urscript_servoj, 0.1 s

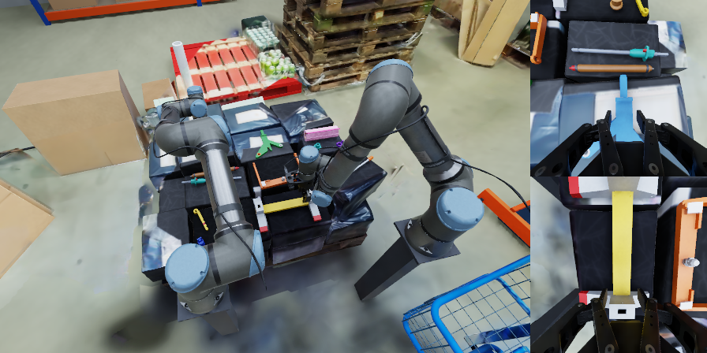R joints -35 -137 -121 -14 90 -36, 389 -80 63, 0 0 -100, 100 1 0, 61. L joints -85 -167 -35 -82 93 183, 814 359 96, -27 5 -96, -2 100 5, 52. Camera -264 245 1146, 59 -12 -79, -22 -98 -1
servoj([-0.6149, -2.3918, -2.1149, -0.2370, 1.5696, -0.6268]) # right
rq_move(77) # right
servoj([-1.4749, -2.9127, -0.6121, -1.4383, 1.6250, 3.2023]) # left
rq_move(104) # left

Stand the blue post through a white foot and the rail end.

servoj([-1.4737, -2.9135, -0.6179, -1.4280, 1.6251, 3.2022]) # left
rq_move(102) # left
